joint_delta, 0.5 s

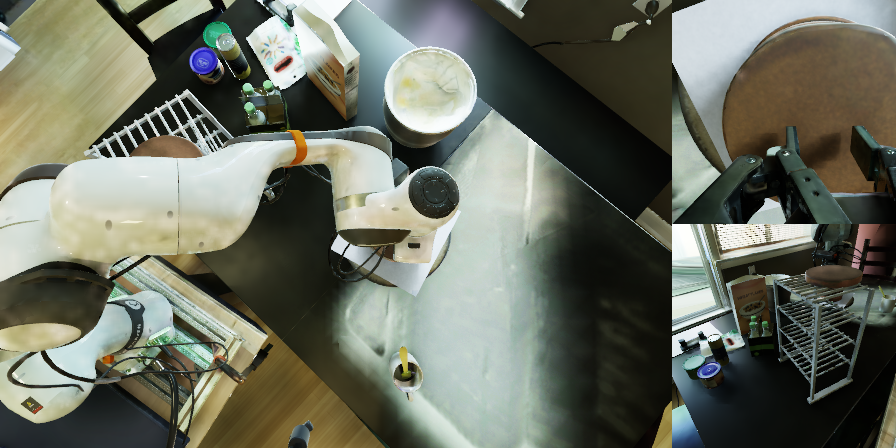R joints -8 44 -38 -88 27 122 54, 558 -434 210, -2 -3 -100, 97 -24 -1, 44. Camera 430 -375 968, 7 9 -99, 54 -84 -4

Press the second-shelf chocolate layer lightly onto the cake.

R495512508497506518497501
